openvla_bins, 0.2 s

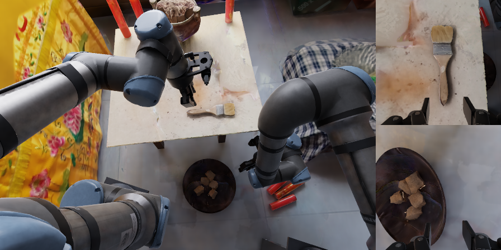R 282 221 1080, -42 52 74, 85 -4 52, 44. L 16 -92 721, 29 37 88, 3 92 -40, 48. Camera 740, -10 -39 -91

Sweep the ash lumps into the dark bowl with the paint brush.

128 128 128 128 128 128 128 128 128 128 128 128 128 141
